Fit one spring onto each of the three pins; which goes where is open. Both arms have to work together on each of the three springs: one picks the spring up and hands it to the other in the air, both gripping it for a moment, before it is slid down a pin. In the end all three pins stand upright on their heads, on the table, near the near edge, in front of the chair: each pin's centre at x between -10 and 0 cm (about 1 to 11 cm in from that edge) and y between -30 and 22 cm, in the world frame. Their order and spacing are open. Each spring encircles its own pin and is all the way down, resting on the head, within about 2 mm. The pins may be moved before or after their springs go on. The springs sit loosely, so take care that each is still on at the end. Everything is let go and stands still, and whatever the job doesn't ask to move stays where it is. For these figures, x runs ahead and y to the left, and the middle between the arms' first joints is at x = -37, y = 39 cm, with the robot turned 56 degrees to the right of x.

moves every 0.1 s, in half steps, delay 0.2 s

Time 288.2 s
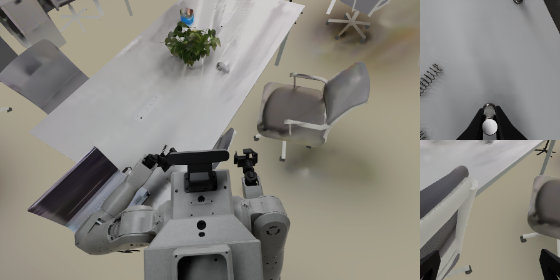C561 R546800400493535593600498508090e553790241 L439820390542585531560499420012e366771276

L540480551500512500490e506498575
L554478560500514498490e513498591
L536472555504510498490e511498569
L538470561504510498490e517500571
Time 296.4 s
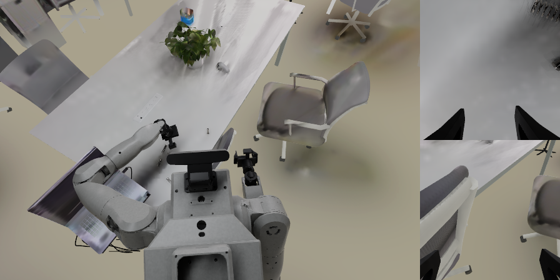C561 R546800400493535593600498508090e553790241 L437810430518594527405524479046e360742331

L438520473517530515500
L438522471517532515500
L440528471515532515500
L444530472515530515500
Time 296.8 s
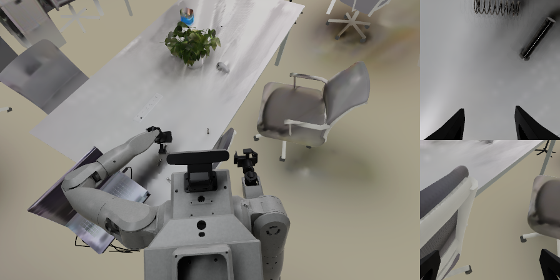C561 R546800400493535593600498508090e553790241 L426813426517592535401516505046e353738323

L461520483509516511500
L475524488507514509500
L482528495512518507500
L484530495511518509500
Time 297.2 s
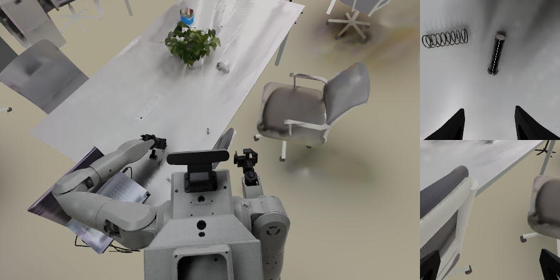C561 R546800400493535593600498508090e553790241 L417819421515590540403505524046e348735316

L484520495506510506500
L488516499
L492516501
L494518502
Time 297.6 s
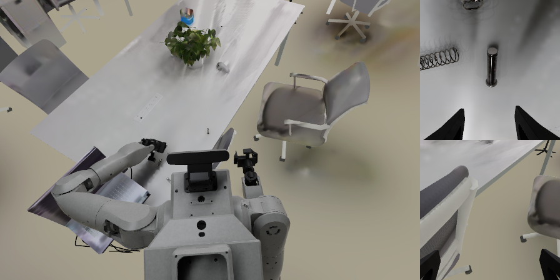C561 R546800400493535593600498508090e553790241 L416823420516589544406500535046e348735315

L498518498e501498508
L500518498e501498508
L502514502
L503500512
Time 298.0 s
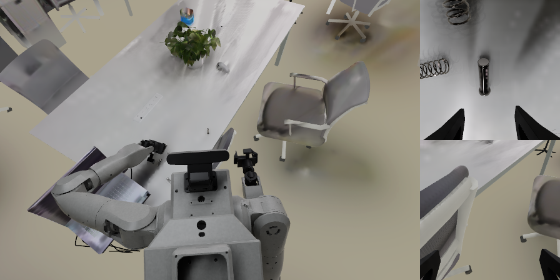C561 R546800400493535593600498508090e553790241 L414827419515589544406499534046e348735314

L504502506
L502504502
hold
hold
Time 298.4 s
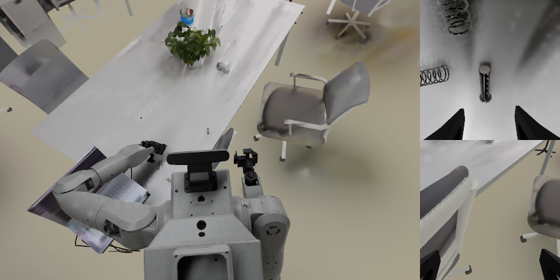C561 R546800400493535593600498508090e553790241 L414829420515589544406499534046e348735315

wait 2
L504514498500502500490
L507526492500502500490
L505528490500502500495
L505528490
L500522496
L500518500
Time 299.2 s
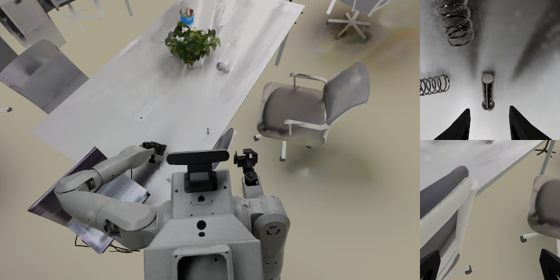C561 R546800400493535593600498508090e553790241 L415832419516588544406499535036e349737316

L502516500
L500516498
L500514498
L500512496
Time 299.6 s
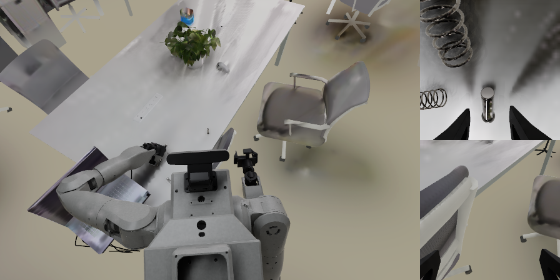C561 R546800400493535593600498508090e553790241 L415835420516588544406499535036e350738316

L500510498
L500506498
L500504498
L500504498
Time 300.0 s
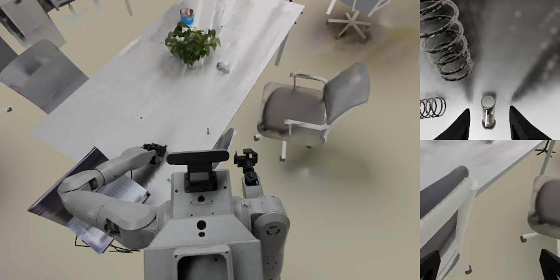C561 R546800400493535593600498508090e553790241 L415837419516588544406499535036e350739316

hold
R500500500500500500460 L500502498498500500471
R500500500500500500460 L500502498498500500471
R500500500500500500472 L498502498500500500483
R500500500500500500493 L500500500
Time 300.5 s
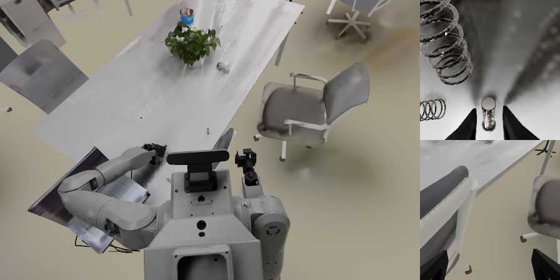C561 R546800400493535593600498508065e553790241 L415837419516588544406500535018e350739317

hold
hold
hold
hold
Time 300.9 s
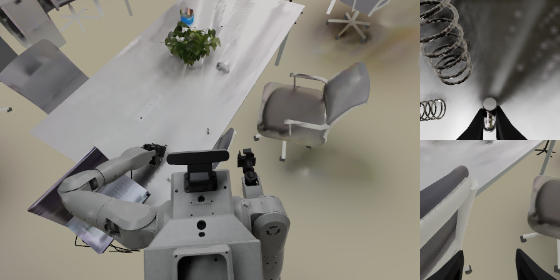C561 R546800400493535593600498508047e553790241 L415837419516588544406500535011e350739317

R493476510500498502500 L502478500494496498490
R487454517502498504500 L504458500488492495490
R486446521505492508500 L514452501481484491490
R487452519509486515500 L521450516479480488490
R493470514507484515500 L529458520475478488490
R497474514505484512500 L537468517475480488490
